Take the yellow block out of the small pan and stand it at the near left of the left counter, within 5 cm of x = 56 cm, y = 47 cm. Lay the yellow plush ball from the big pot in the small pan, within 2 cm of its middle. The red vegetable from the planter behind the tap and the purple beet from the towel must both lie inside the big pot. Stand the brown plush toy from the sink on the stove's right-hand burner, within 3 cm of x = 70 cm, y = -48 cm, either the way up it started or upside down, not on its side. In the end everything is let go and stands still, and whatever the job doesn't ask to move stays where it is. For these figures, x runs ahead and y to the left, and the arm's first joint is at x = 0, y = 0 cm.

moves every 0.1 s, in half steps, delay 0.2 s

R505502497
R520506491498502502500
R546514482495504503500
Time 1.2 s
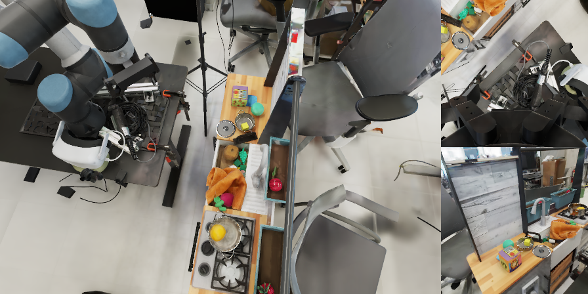C569 R440651351500600501421501439085

R578526474493508505500
R612540468489510504500
R645560465485512505500
R676584469481516505500
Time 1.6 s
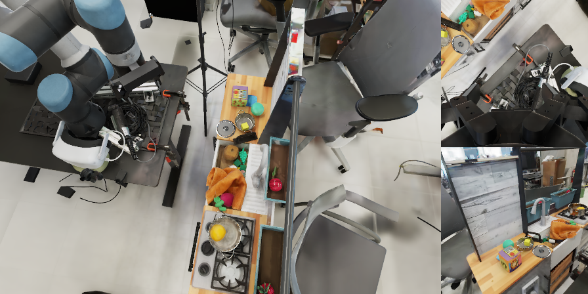C569 R447653348499600499420499440085

R705610481479518504500
R726640497477520502500
R678616506482516501500
R685640524480516500500
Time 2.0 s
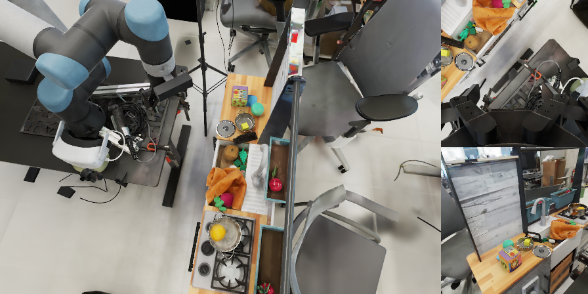C569 R468663344497600491416493446085

R689666545478516498500
R649638541482512497500
R660668562481514494500
R658696582479516492500
